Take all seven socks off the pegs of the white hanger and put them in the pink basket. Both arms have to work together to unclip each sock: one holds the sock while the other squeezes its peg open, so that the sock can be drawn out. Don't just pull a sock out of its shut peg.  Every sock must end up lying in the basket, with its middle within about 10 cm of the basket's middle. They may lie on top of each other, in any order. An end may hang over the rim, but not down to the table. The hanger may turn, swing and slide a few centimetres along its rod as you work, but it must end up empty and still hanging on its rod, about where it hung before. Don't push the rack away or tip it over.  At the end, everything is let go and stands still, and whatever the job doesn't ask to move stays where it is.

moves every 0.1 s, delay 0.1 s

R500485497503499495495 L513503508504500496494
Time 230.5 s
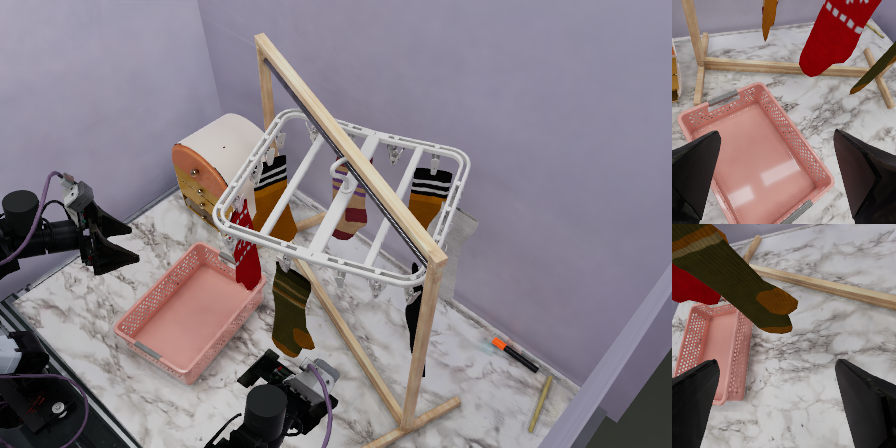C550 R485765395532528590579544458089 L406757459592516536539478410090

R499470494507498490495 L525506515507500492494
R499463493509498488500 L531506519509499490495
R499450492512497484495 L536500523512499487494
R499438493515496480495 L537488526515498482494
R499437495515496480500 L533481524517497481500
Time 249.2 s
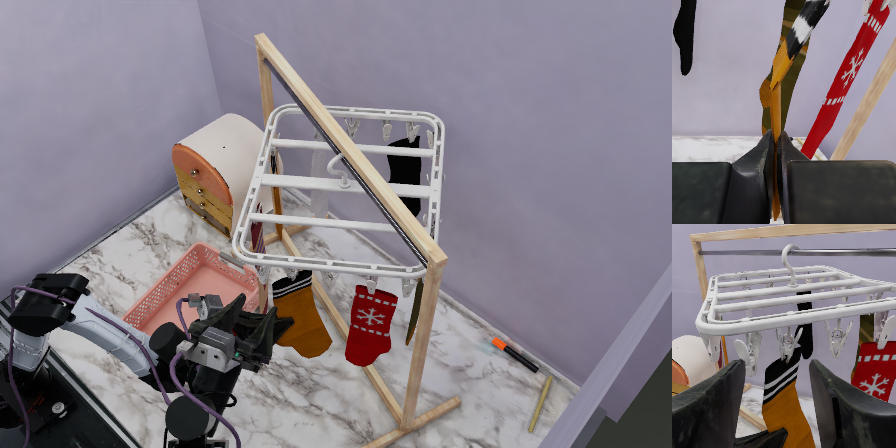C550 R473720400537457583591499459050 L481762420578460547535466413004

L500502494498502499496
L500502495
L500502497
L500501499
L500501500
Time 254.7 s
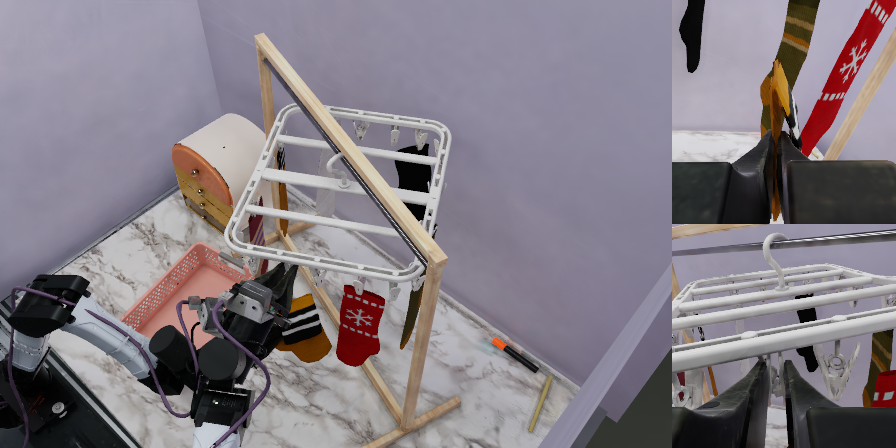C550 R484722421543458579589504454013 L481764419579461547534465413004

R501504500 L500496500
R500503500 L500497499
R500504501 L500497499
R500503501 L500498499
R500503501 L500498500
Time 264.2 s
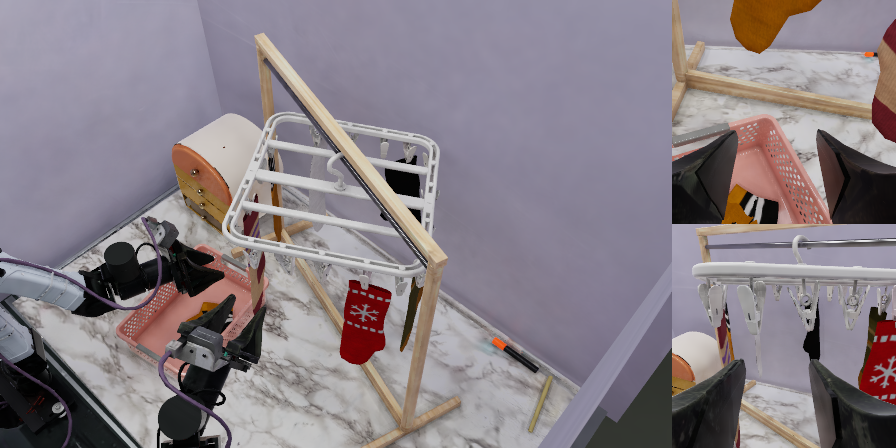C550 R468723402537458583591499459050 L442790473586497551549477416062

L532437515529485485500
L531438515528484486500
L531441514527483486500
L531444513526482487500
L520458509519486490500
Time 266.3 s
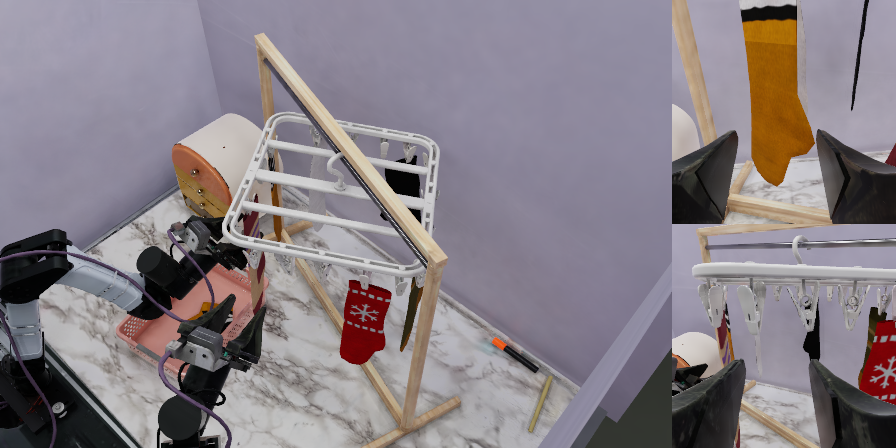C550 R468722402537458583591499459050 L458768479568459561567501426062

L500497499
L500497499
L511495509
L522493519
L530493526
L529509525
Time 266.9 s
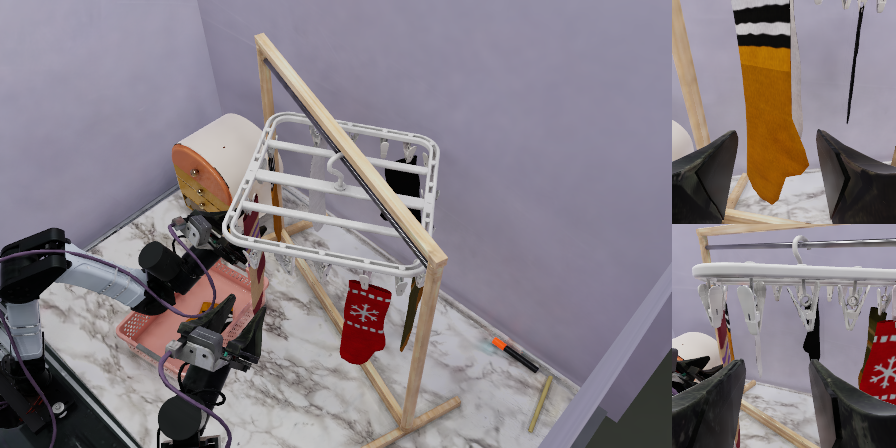C550 R468722402537458583591499459050 L462758481566453558566499425062

L527525526497499506500
L525529523496500507500
L524523522496500505500
L520520521497500504500
L517519519497500504500
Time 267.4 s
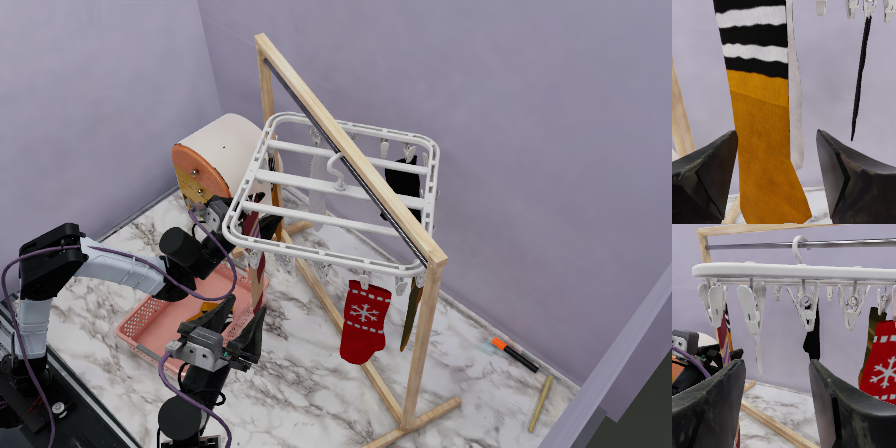C550 R468722402537458583591499459050 L470759487567455559566500425062

L515522517497500504500
L514523515497500504500
L513523515497500504500
L512523515496499504500
L512522516496499504500
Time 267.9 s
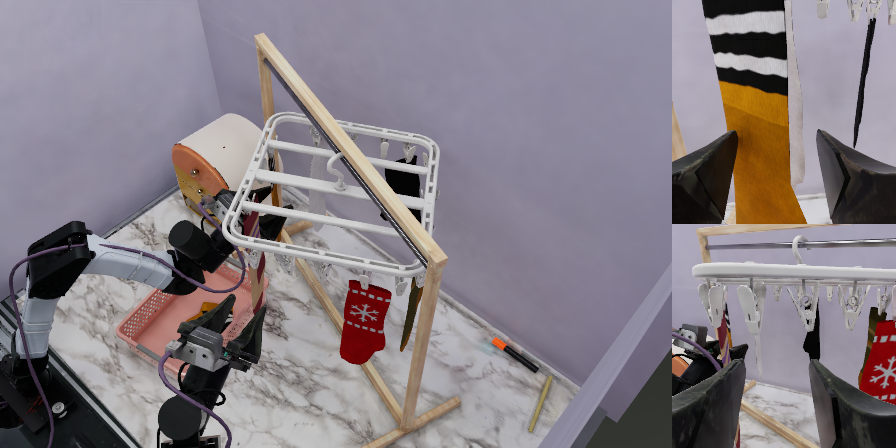C550 R468722402537458583591499459050 L474758490568455558566501425062

L510522514497499503500
L508523513497499503500
L506524511497499503500
L505523510497499503460
L504522510497499503460
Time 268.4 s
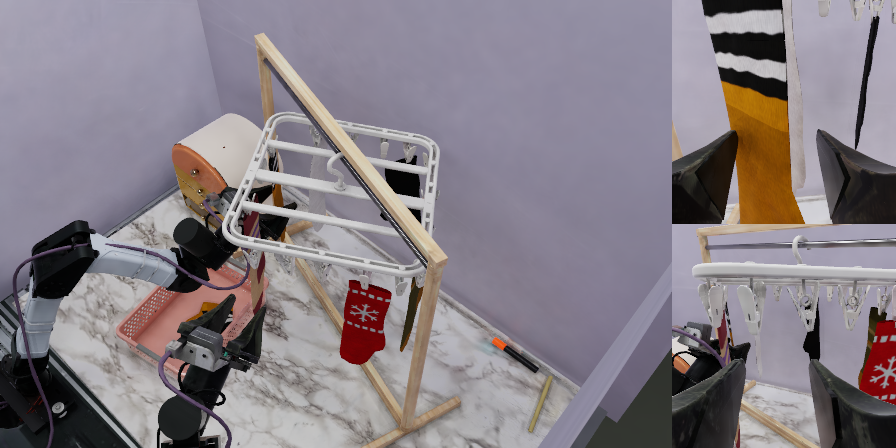C550 R468722402537458583591499459050 L475758491568455559566501425052

L504521510497499503460
L504520509497499503475
L502513506498500502480
L501505502499500500489
L500499500500500499489
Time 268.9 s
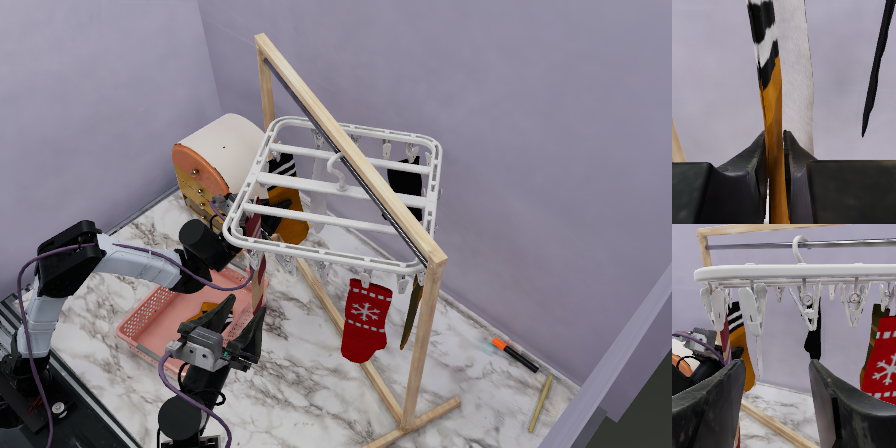C550 R468722402537458583591499459050 L476764494569459560566501425011

L499497499500500499489
L499497499
L499498499
L499498499
L499498499
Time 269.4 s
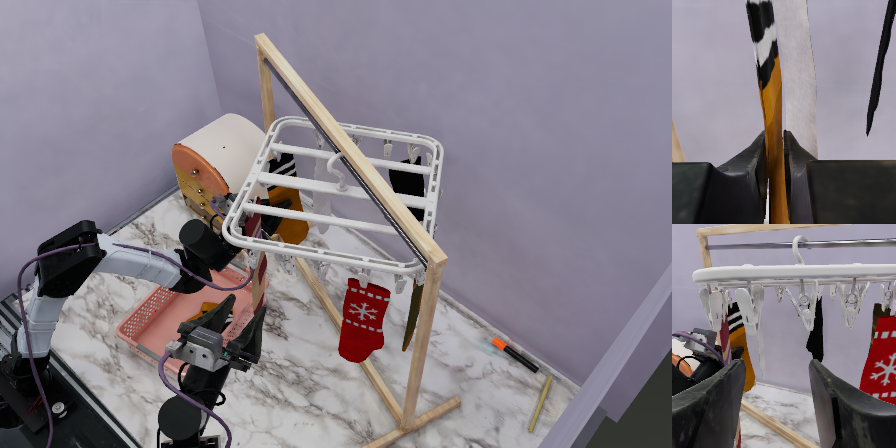C550 R468722402537458583591499459050 L476764494569459560566501425011

L499498499
L499498499
L499498500
L499498500
L499498500
L499498499
L499498500
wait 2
L492492492
L485486485500502500490
L479479478
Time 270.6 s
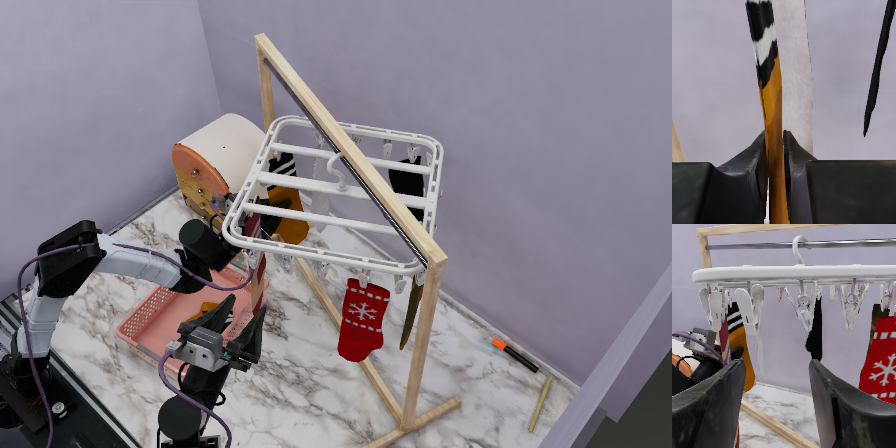C550 R468722402537458583591499459050 L476764494569459560566501425011

L474473474500502499490
L475472469499503499490
L477480467499503500490
L480494469498503502490
L483504470497503503490
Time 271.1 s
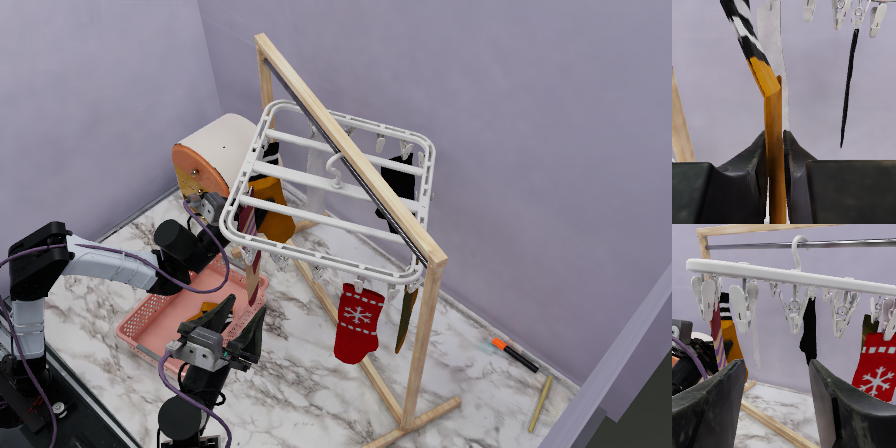C550 R468722402537458583591499459050 L467753483569455557563498422011

L486510470496503503490
L486509469496503502490
L487506466496503501490
L486503463496503500490
L488502460496504498490
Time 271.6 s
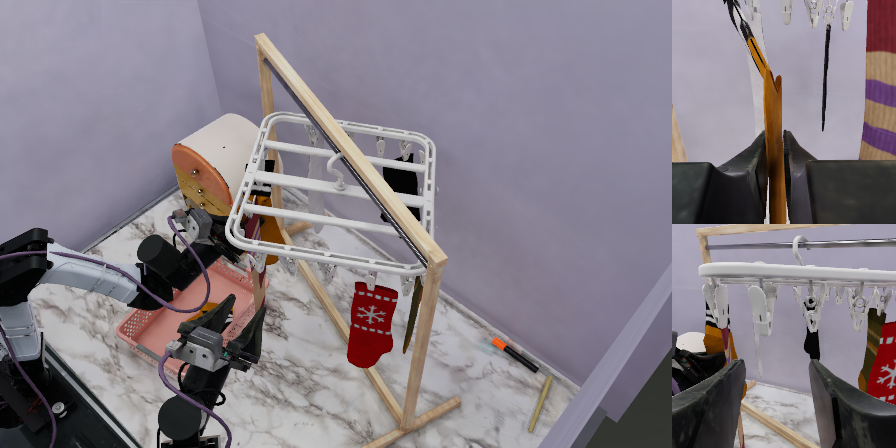C550 R468722402537458583591499459050 L464755470573459555559496419011

L489503458495504498490
L493507457494504497490
L495511457494504497490
L496510468495503498490
L499512470494503498490
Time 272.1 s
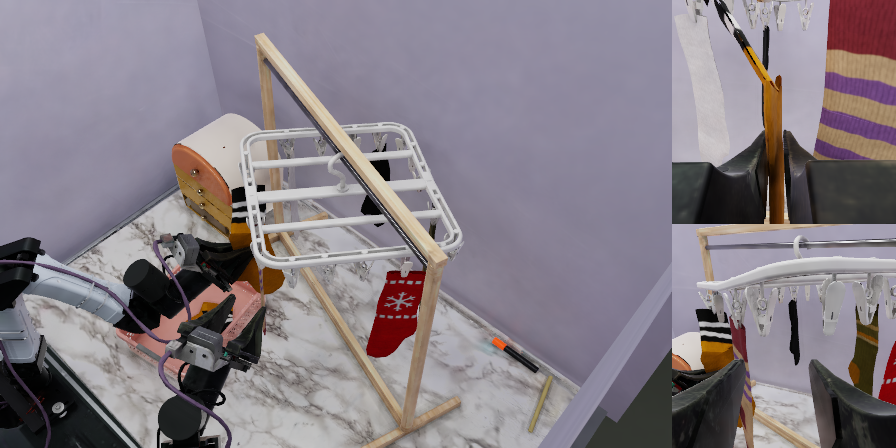C550 R468722402537458583591499459050 L463755454575458551553490416011

L504513469494503498490
L505515471494503499490
L512519466493505499490
L518521464493506499490
L517517470493504499490
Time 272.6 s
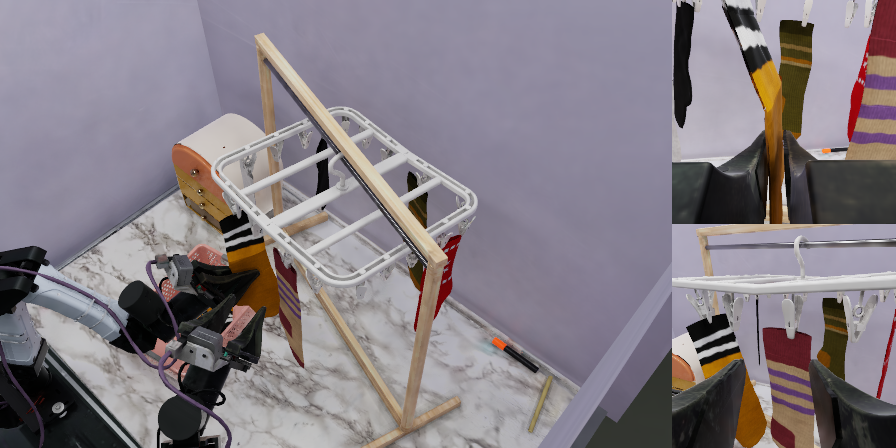C550 R468722402537458583591499459050 L464756441576458550547482413011

L521513470493505497490
L520508473492505496490
L517505479493504496490
L516507481494504497490
L515508483494503498490
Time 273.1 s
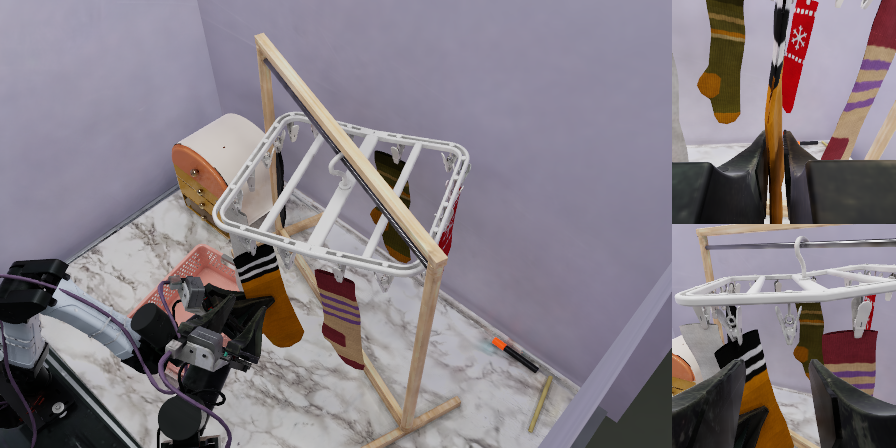C550 R468722402537458583591499459050 L472760430577458548540474412011

L516508484495503499490
L513508488496503500490
L511509490497503500490
L510509492497502501490
L511509490498502501490
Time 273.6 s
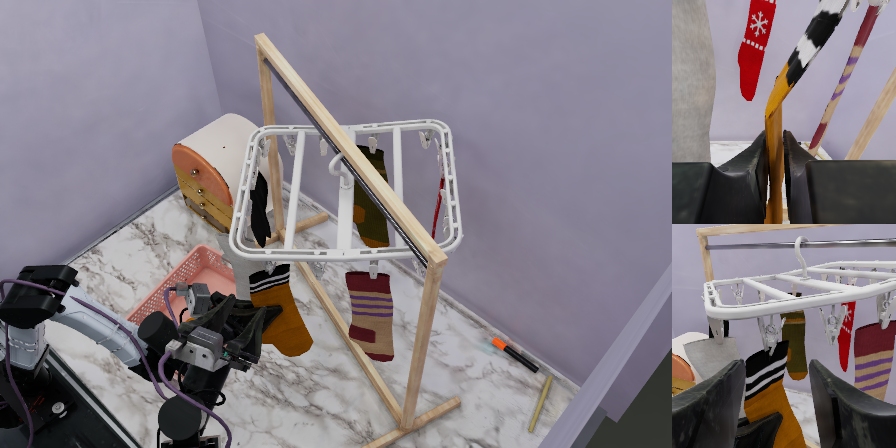C550 R468722402537458583591499459050 L475761426577458547536467413011

L512509490498502501490
L510509491
L510509492498502502490
L510509492498502502490
L509509493
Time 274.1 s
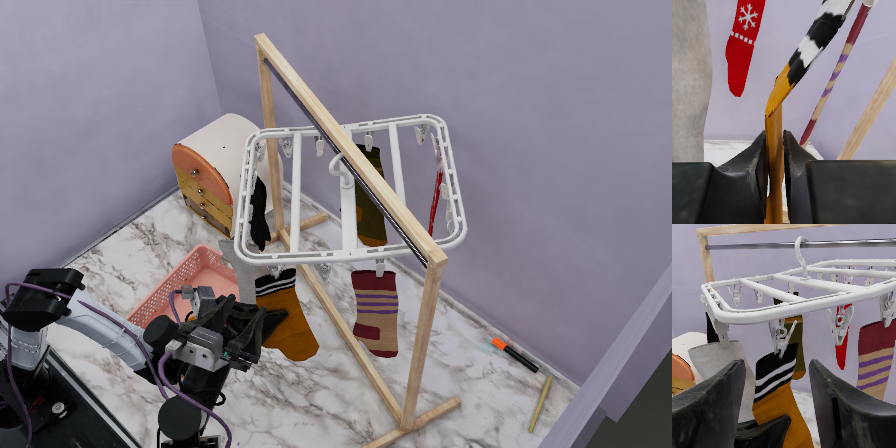C550 R468722402537458583591499459050 L478761424577458547533464413011

L508510493500502503490
L506511494500501503490
L506511495501501503490
L506511495501501504490
L505510495501501503490
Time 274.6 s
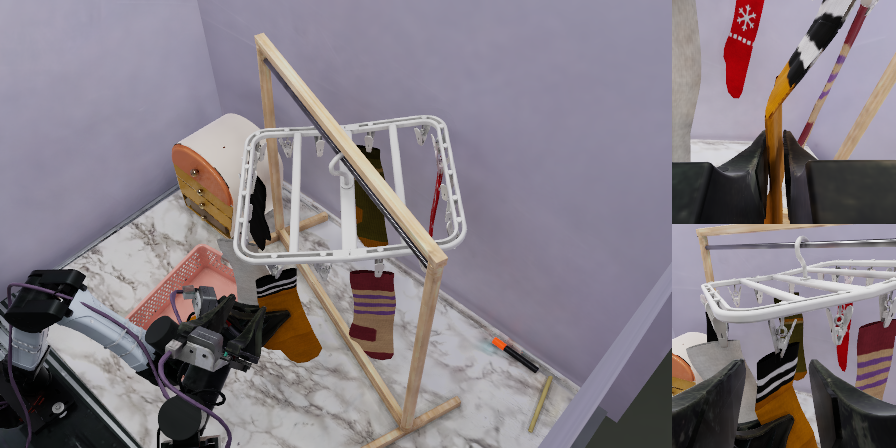C550 R468722402537458583591499459050 L479761424577458547533463413011

L504507496
L503505497
L502503498
L502502499
hold
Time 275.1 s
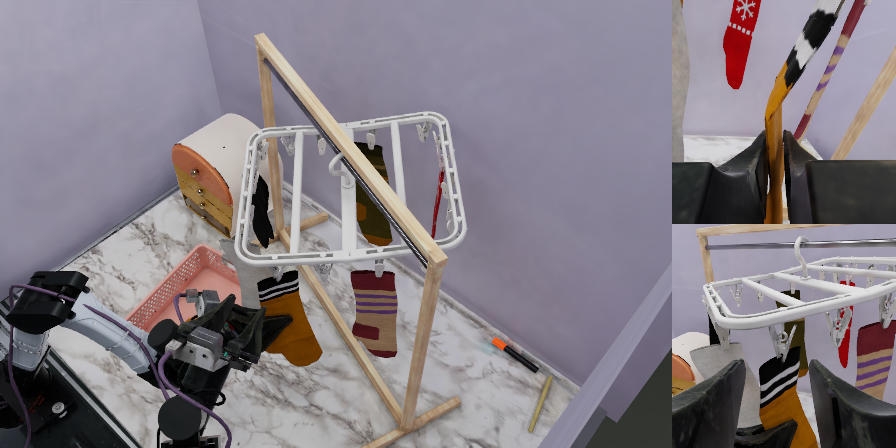C550 R468722402537458583591499459050 L480763423578459547533464413011

hold
hold
hold
hold
hold
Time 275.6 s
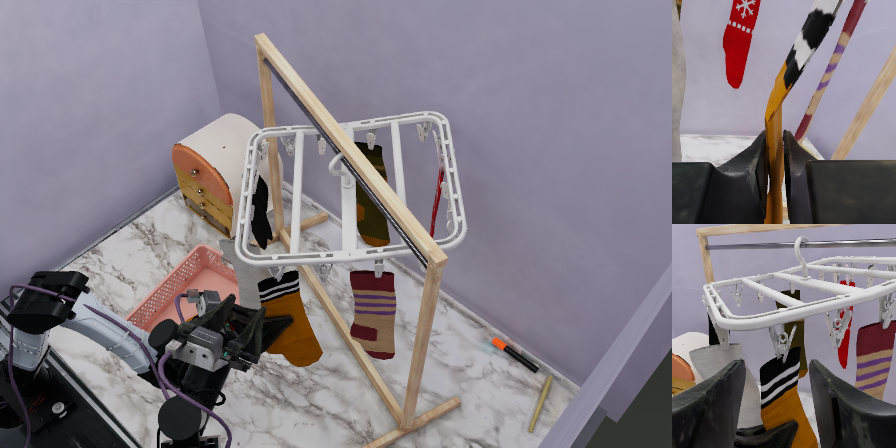C550 R468722402537458583591499459050 L480763423579459547533464413011

R507504513501502501500
R513509526501504502500
R513509526501504502500
R515509530
R514501524
R515492519505500501500
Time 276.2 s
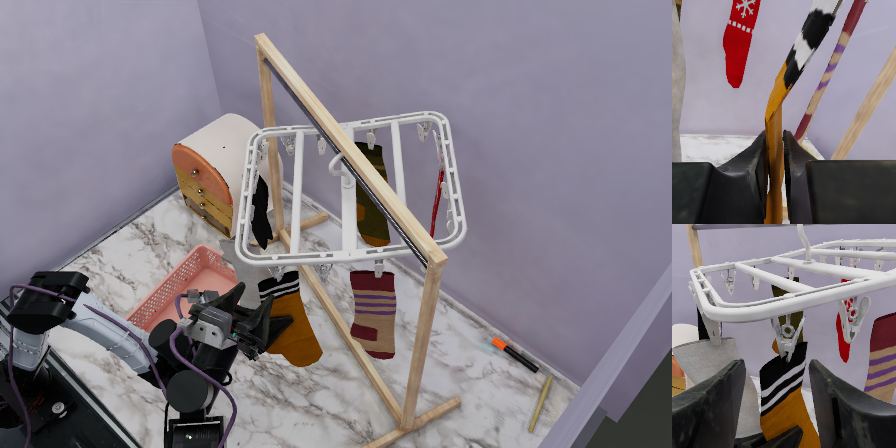C550 R472729413541462583590498455050 L480763423579459547533464413011

R510488512506500501500
R507490511505499501500
R507491510504499501500
R509491510504499500500
R509492510503499500500
